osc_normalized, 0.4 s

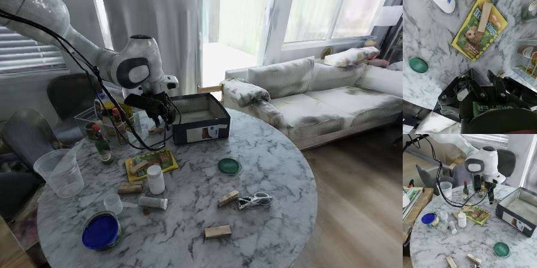R 687 -20 131, 12 1 -99, -12 99 0, 52. Camera 216 -545 561, 67 48 -56, 58 -82 0

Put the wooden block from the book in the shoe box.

[-0.288, 0.009, -0.064, 0.007, 0.054, -0.076, -0.17]
